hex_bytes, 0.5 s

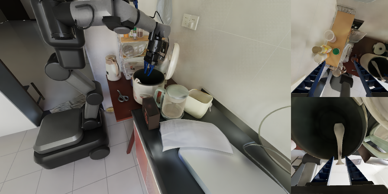R 18 417 731, -23 96 -16, 54 -1 -84, 36. L -98 104 1221, 23 93 29, 64 8 -76, 89. Camera 695, 1 66 75, 100 -2 0

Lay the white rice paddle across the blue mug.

7F17FBB518008097FEA318008008008008008001CA
